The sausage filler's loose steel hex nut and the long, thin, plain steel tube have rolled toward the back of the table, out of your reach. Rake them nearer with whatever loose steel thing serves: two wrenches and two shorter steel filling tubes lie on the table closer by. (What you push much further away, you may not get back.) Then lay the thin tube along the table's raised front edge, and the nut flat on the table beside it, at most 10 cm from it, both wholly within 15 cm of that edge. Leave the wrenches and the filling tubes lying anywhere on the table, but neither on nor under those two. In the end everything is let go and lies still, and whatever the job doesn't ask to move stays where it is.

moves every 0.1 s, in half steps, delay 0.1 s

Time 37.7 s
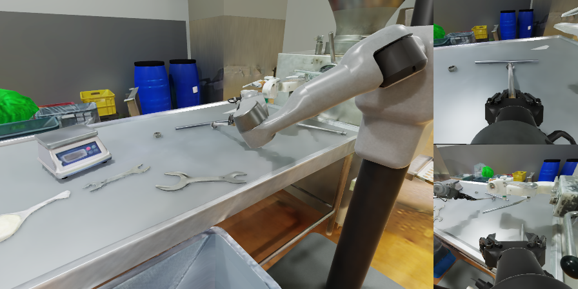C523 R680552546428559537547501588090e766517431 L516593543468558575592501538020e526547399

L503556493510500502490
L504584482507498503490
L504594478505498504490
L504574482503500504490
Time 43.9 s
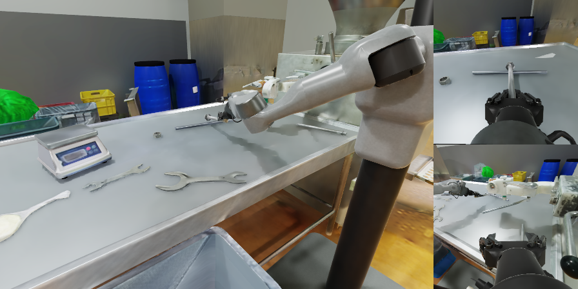C523 R680552546428559537547501588090e766517431 L501594566467552579592500538020e529542420

L475520535504498502490
L468526549507498503490
L478522538505498504490
L482538511
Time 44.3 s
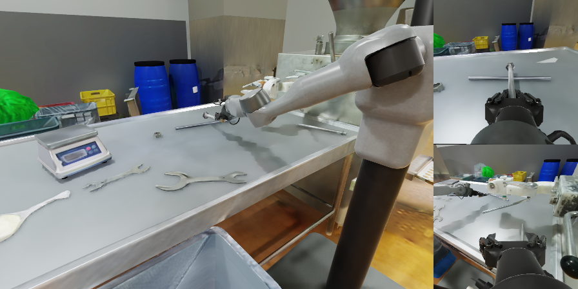C523 R680552546428559537547501588090e766517431 L497597576466547581592500538020e534541429

L483554503
L495558491
L506552478
L508530464
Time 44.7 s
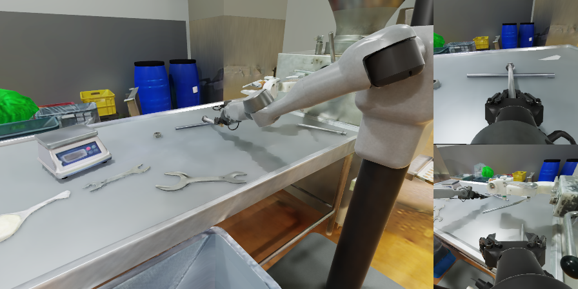C523 R680552546428559537547501588090e766517431 L496606576465546581592500539020e537543431

L515516454
L523512440
L534512432
L527512455
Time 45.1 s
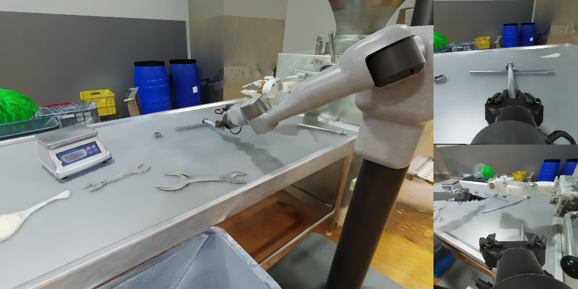C523 R680552546428559537547501588090e766517431 L498606568464546581592501540020e534546423

L530514454
L532512440
L529512432
L533510434
